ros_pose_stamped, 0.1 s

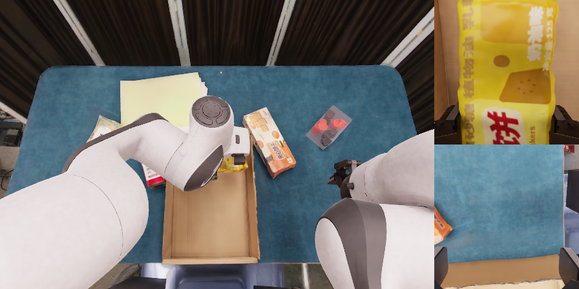R 330 -253 311, -2 -1 -100, -100 0 2, 85. L 451 16 127, -1 0 -100, -100 -9 1, 55. Camera 248 -4 876, 33 1 -94, 7 -100 1
right_pose: {position: {x: 0.3300, y: -0.2528, z: 0.3107}, orientation: {x: 0.706, y: -0.708, z: -0.006, w: 0.011}}
right_gripper: {position: 0.0849}
left_pose: {position: {x: 0.4511, y: 0.0160, z: 0.1269}, orientation: {x: 0.737, y: -0.676, z: -0.006, w: 0.004}}
left_gripper: {position: 0.0545}

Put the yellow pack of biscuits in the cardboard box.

left_pose: {position: {x: 0.4523, y: 0.0150, z: 0.0976}, orientation: {x: 0.736, y: -0.677, z: -0.005, w: 0.002}}
left_gripper: {position: 0.0540}
